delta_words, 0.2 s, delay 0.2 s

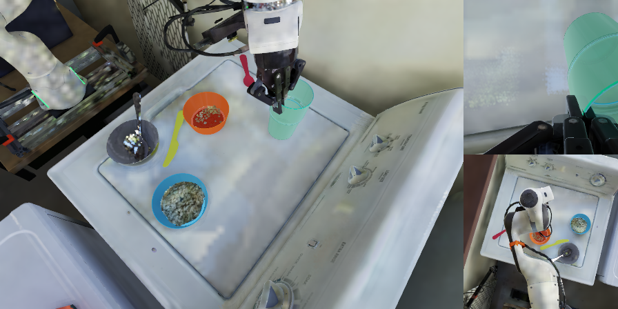R 95 397 314, 18 97 -18, 78 -3 63, 4. Camera 544, -1 89 45, 100 1 0

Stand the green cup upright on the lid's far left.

R right 10 down 8 near 1 tipnear 1 close 4
